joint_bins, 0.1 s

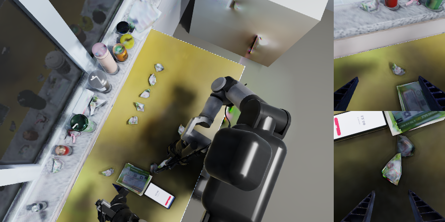R joints -36 -31 66 -124 -27 74 -74, 222 52 75, 18 48 -86, 93 -36 0, 57. L joints -2 29 22 -125 46 74 101, 435 318 223, 77 -21 -61, -26 -97 1, 103. Camera 253 53 1429, 7 -16 -98, -91 -41 0

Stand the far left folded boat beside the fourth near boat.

127 133 131 141 128 121 123 144 128 128 128 128 128 128 128 255
